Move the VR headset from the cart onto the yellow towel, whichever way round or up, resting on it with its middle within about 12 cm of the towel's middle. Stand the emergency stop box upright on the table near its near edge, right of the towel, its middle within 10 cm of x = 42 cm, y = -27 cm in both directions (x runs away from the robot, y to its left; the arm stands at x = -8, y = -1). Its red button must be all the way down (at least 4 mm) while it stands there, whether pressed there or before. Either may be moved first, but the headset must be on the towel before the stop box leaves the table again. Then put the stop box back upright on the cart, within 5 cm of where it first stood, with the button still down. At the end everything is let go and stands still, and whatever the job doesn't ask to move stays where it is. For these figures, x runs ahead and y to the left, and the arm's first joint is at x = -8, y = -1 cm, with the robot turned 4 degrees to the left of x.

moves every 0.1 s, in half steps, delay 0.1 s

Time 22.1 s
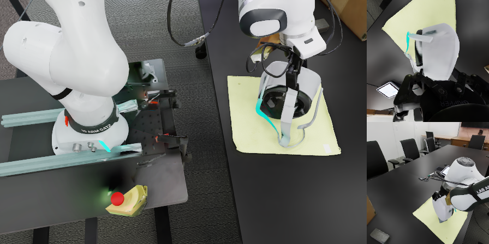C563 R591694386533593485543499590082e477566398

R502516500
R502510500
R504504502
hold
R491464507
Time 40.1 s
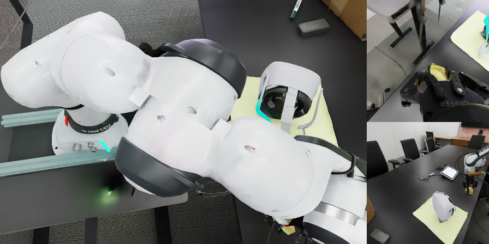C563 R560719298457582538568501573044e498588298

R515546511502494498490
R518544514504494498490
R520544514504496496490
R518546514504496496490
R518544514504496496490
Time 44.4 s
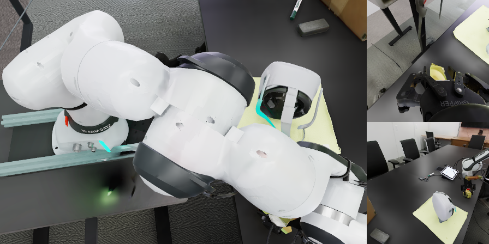C563 R561729300456581539566500575066e503596299

R502510498
R502508496
R500506496
R500506496
R500504496
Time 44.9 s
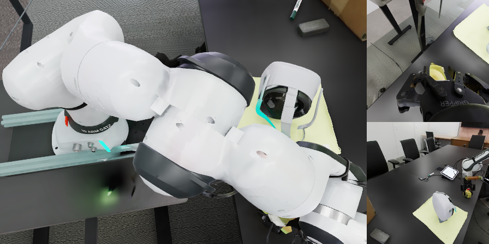C563 R562730300457582538566500575066e503595299

R500462496
R500420496
R510388483500498500460
R517366472500498502460
R519394466500500504460
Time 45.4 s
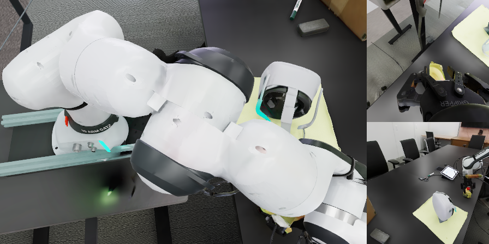C563 R564721297458583537566500575054e502593300

R521432468502500504460
R520468476504500504460
R516490482506500503465
R516498484506500503475
R516502484506498503484
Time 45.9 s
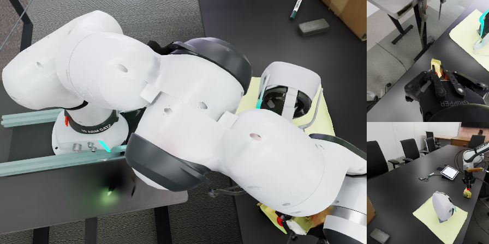C563 R567713292458583536566501575011e501590300

R516500482506498503493
R516498482504496504500
R516496482504496504500
R513496487502496504500
R509494491
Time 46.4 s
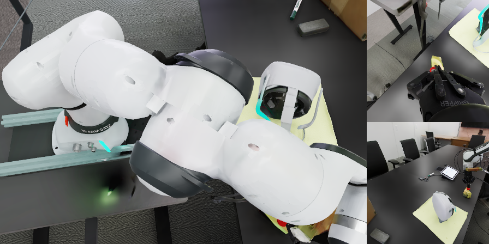C563 R569714289458583538567500574000e502594299

R506494495502494504500
R504492498502494504500
R504492498502494504500
R502492498502494504500
R502494498
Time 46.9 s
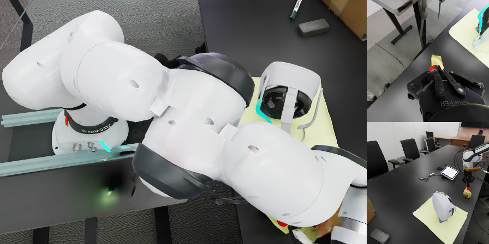C563 R570714288458582538567500574000e503596299

hold
hold
hold
hold
hold
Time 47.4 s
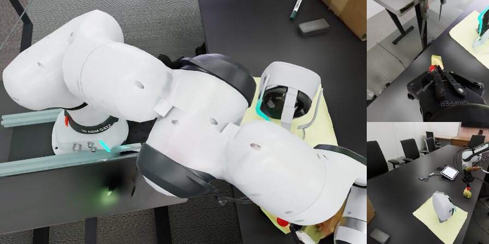C563 R570714288456582538565500576000e504597300

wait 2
R496506502
R492514505
R488520505
R490518505
R492522503
R496526502
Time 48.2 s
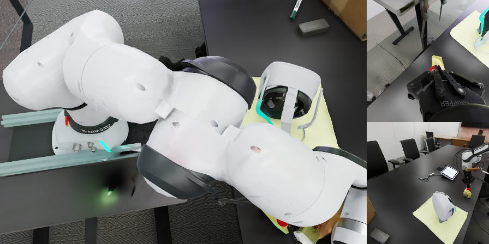C563 R569715288455581538565500576000e504598299

R498530500
R500534500
R500542500
R500550500
R500558500
R500564500
R500570500
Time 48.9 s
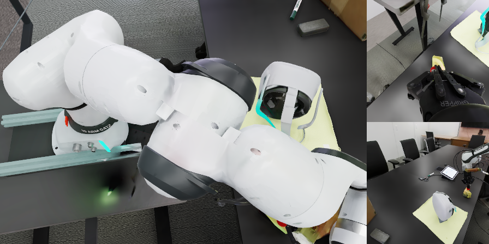C563 R569717288455580539565500576000e504599299

R502566500
R502574500
R502582500
R500500500500500500500
hold
hold
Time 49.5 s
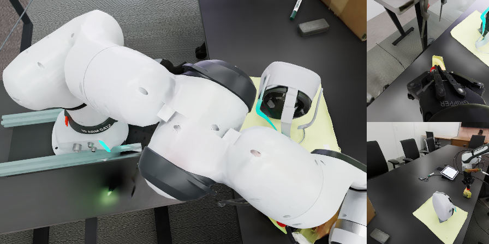C563 R569717288455580539565500576000e504600299

hold
R495478507500500500537
R489454515500500500537
R477456532500500500540
R467462550500500500540
R456476563500500500540
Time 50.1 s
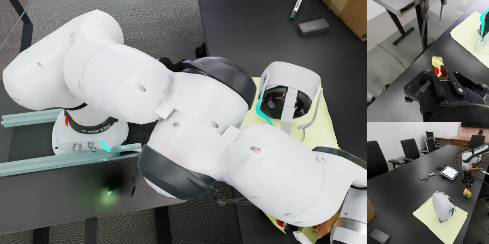C563 R568715289454580538565501576025e504598300

R453490569500502498540
R458520557500506498535
R466538542500508498527
R477540529500508498518
R486540520500510498509
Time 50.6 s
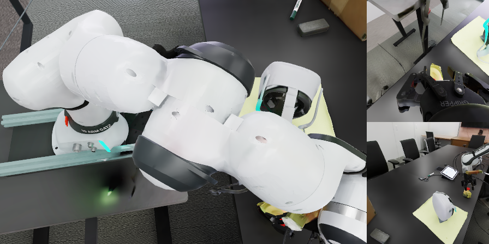C563 R562719298452579538562500578074e503593301

R493540513498508498500
R499540508498508496500
R501536508498508496500
R501532506498508498500
R502528504498506498500
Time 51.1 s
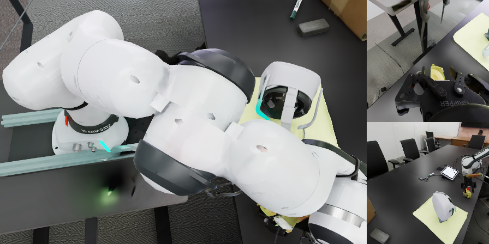C563 R561724299453579538563500578074e503595300

R504526504496506498500
R506526501496506498500
R508526501496506498500
R510520499496506498500
R510516499496506496500
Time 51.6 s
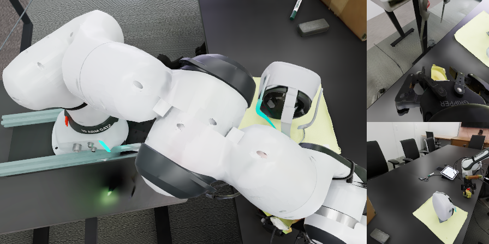C563 R560728299453579539563499577074e504597299

R510512499496504496500
R510508499496504498500
R508506501496504498500
R508506501496504498500
R506506501496504498500
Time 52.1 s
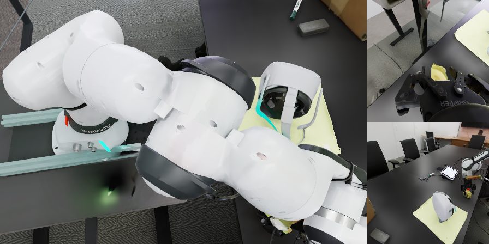C563 R561729299454579539564499577074e504598299

R504506502
R500504504
hold
hold
hold
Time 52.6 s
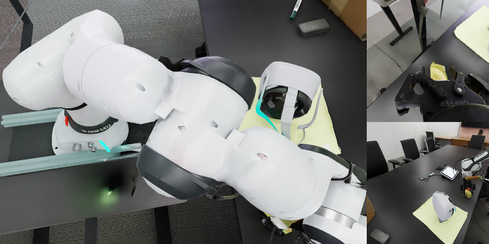C563 R562730299455580539565500576074e504598299

R498498502
R498498502
R498498502
R498496500
R498496500
R498496500
R498496500
R498496500
R498496500
R498496500
R498496500
R498496498
R498496498
R500496498
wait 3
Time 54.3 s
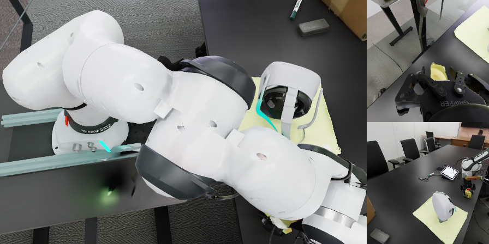C563 R561730299455580539565500576074e504598299

hold
hold
R500500500500500500460
R500500500500500500460
R500500500500500500460
R500500500500500500460
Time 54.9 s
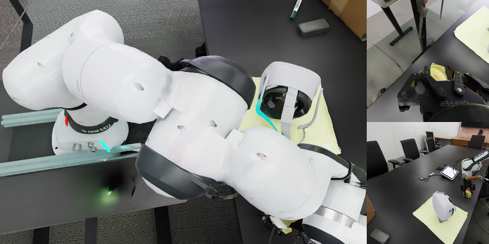C563 R561730299455580539565500576057e504598299

R500500500500500500460
R500500500500500500460
R500500500500500500460
R500500500500500500460
hold
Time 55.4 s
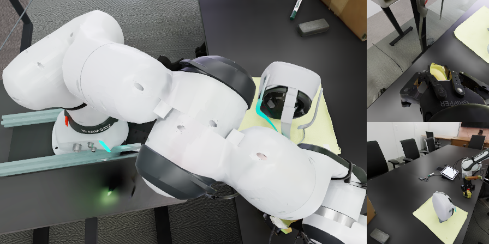C563 R561729299455580539565500576044e503596299

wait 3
R494460501
R490418499
R468378505500508500490
R447348511500516502490
R414344527502528502490
R422382528502524502490
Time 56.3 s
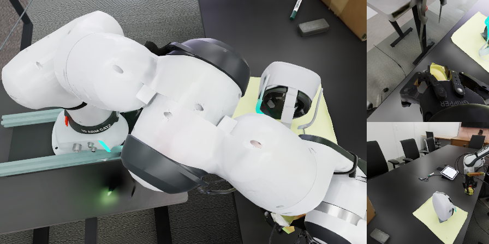C563 R559717299457581539568500574044e498586299

R407394536502532502490
R398404543502540500490
R386400550502548500490
R386406542500550498490e397370575
R395416533498548498490e404382584
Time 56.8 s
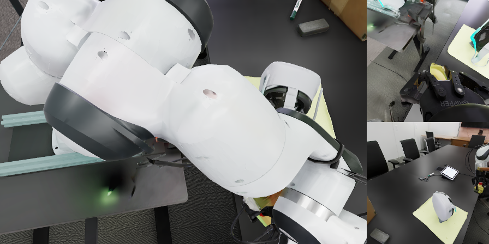C563 R542699304465579550582500557044e483564303

R412428525496542498490
R418440520496542496490
R421446518498546496490
R437456512497540494490
R434460507497542494490
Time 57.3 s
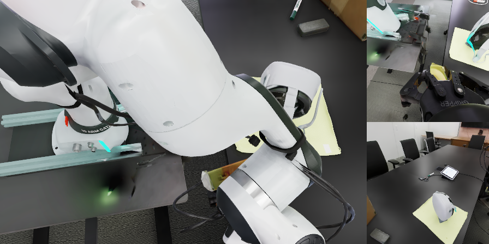C563 R523690308478579557594503533044e469549315

R434462505497544494490
R452466503497536492490
R448468499497538492490
R443470498497542490490
R461472496497534490490
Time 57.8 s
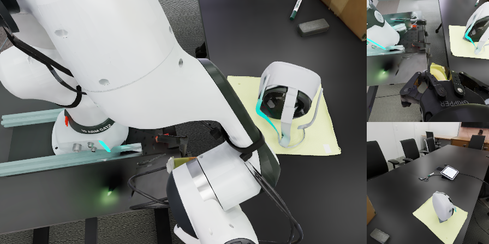C563 R509687309491580560600504508044e460542325

R453474493497538490490
R449476489497542490490
R436478488497550490490
R428480485495554490490
R426480485495556490490
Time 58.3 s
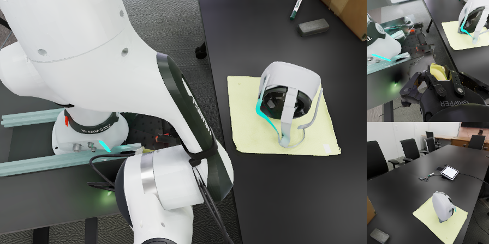C563 R493686309509580560597506477044e452538335

R428478483495556490490
R430478483493554489490
R430478479493556489490
R444498480491548491490
R460512478491540491490
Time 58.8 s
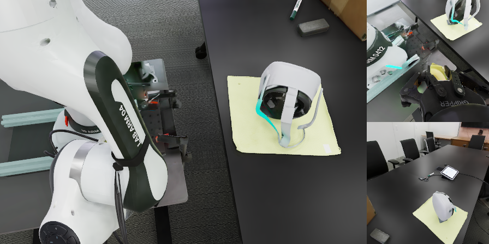C563 R476686309527580553585506448044e445537344

R476520478493530491490
R492514477495520490490
R504516476495510490490
R511520473497506492490
R513524473497502492490
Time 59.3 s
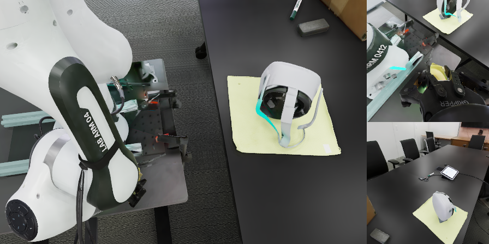C563 R469690310536581546576504435044e443537345

R515524472499502492490
R517522474499500492490
R519520472499500492490
R521518468497500492490
R523518466497500492490
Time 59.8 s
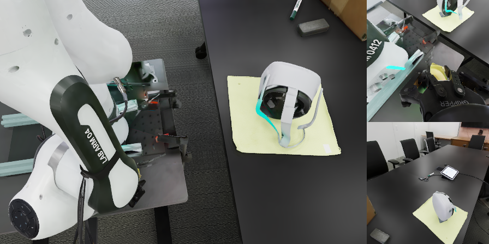C563 R469694311536581546575504434044e444537339

R523512466497500492490
R523508466497500492490
R523504466497500492490
R523500466497500492490
R523500466497500492490
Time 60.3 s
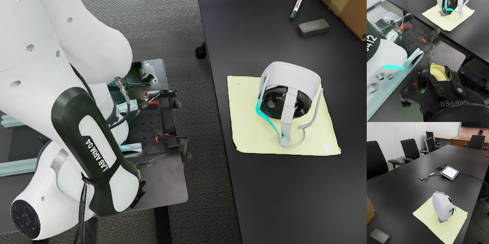C563 R469697311536581546575503434044e444537335

R523498466497500492490
R519500472
R512500483
R507500493
hold
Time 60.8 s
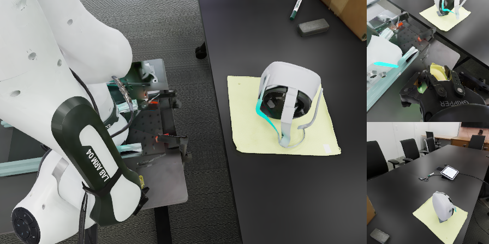C563 R471697306539581544575500434044e445538333

R500498504
R500496504
R500494504
R500494504
R500494504
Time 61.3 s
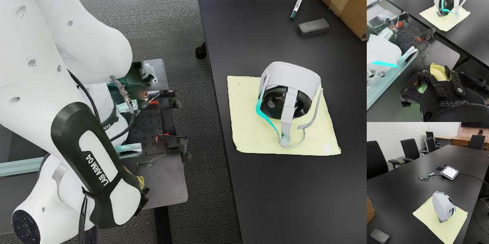C563 R471697306539580545575500434044e445538331

R500496502
R500496502
R500496500
hold
hold
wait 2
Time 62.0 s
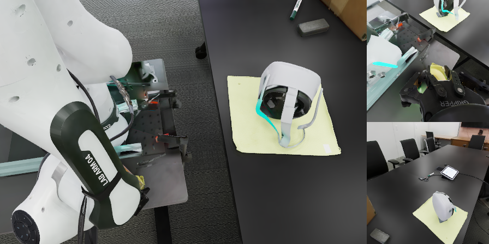C563 R471697306539580545575500434044e445538331

hold
R498500504
R498500504
R498502504
hold
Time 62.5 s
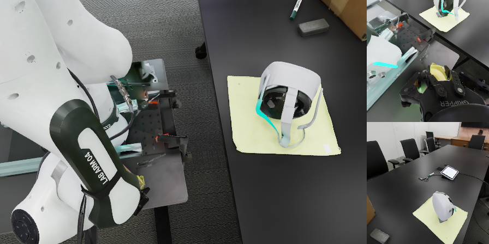C563 R472696306539580545575500434044e445538332

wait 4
R500504498
R500508498
R500510498
R500512498
R498512498500500502528
R498512498500500502528
R498512498500500502528
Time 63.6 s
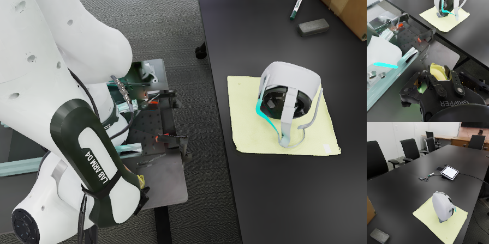C563 R472696307539580545575500434050e445538332

R498512498500500502521
R498512498500500502512
R498512498
R498512498
R500510500
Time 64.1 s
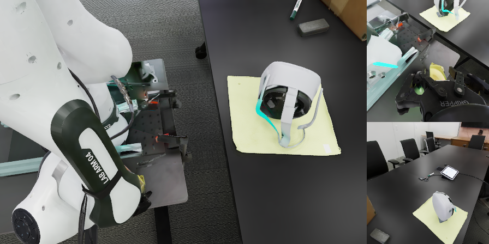C563 R471697306539580545575500434072e445538332

R500508498
R502504498
R502500496
R504498496
R502498496
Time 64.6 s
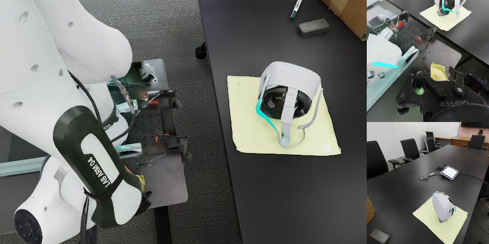C563 R471698307539580545575501434071e445538330

R500464496500500498506
R495428494500500498506
R475400472500500500508
R451380451
R429376435
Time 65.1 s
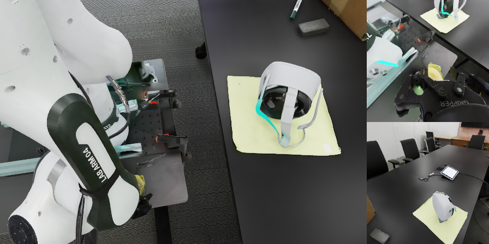C563 R471692303539580546577500436079e444538335

R418378430
R435414456
R458446482504504504500
R475474507507502505500
R482484518509500505500
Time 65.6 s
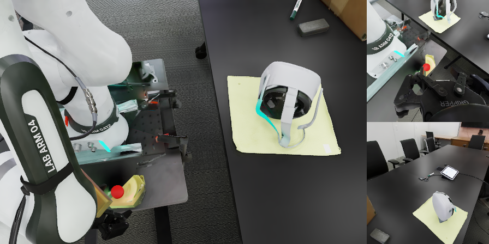C563 R462677291541581542575496434080e441536347

R482486518509500507500
R482488516507500507500
R485488512505502506500
R491488507
R494490503
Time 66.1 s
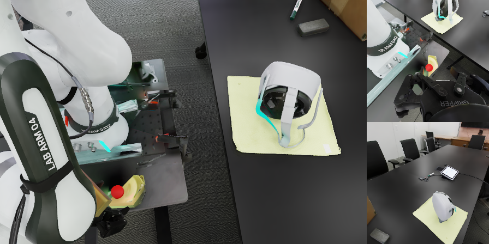C563 R461676293539580545576500435080e441536348

R498494500
hold
hold
R500504504
R500504504
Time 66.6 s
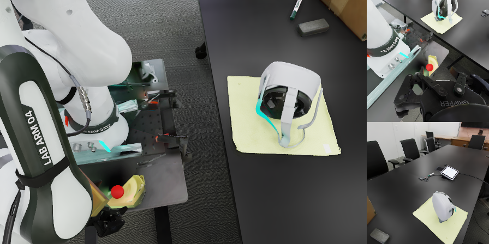C563 R460674293539581545575501434080e441537349

R500504504
R500504504
R500504502
hold
hold
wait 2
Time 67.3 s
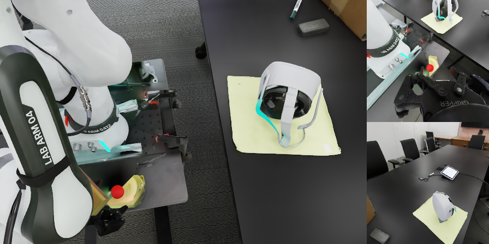C563 R460675294539580545575501434080e441537349

hold
hold
hold
hold
hold
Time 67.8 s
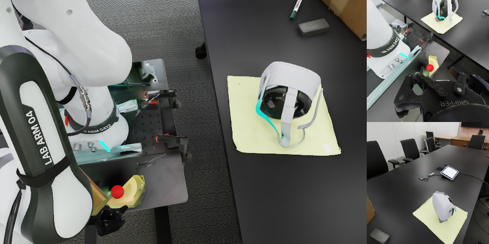C563 R460675294539580545575501434080e441537349

hold
hold
hold
hold
hold
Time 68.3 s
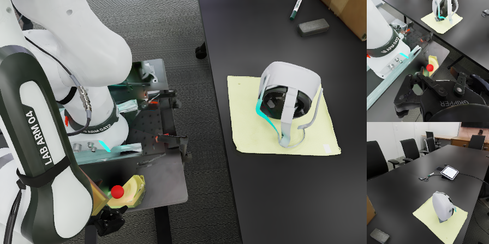C563 R460675293539580545575501434080e441537349

done
